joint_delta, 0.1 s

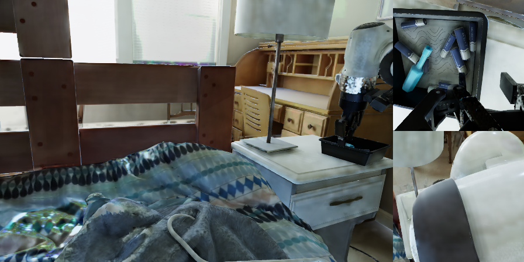R joints -23 27 -7 -133 -42 167 22, 472 -263 145, 6 -25 -97, 18 95 -24, 47. Camera 296 676 374, 63 -74 -26, -75 -66 4

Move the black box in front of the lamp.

R522558473534486527538501
